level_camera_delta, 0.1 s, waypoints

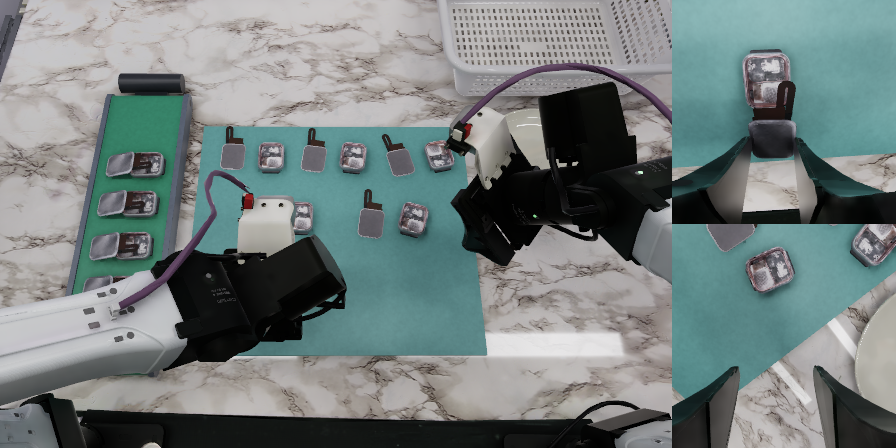R 185 606 266, -47 81 35, 61 1 79, 59. L -71 653 166, 7 88 47, 100 -6 -2, 34. Camera 704, 1 92 40, 100 -1 0

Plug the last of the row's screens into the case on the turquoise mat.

R493489500504494505501 L505496506504499498489
